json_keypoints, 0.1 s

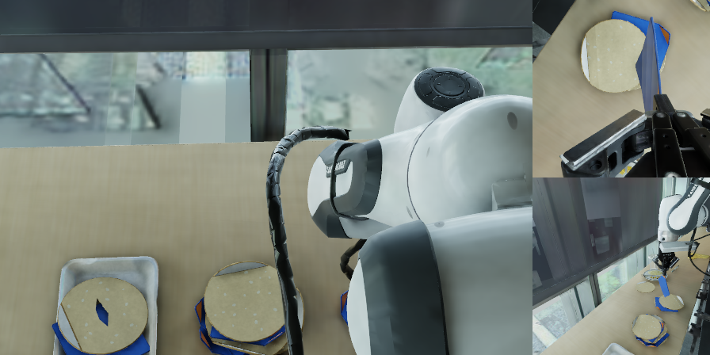R 530 6 190, 2 1 -100, 73 68 2, 2. Camera -10 190 1211, 53 0 -85, -1 -100 0
{"arm": {"points": [528.2, 4.4, 309.7, 522.1, -1.3, 189.5, 538.0, 13.6, 190.0]}}

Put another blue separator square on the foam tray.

{"arm": {"points": [524.5, 3.6, 314.7, 517.3, -3.2, 194.6, 532.4, 10.5, 194.7]}}
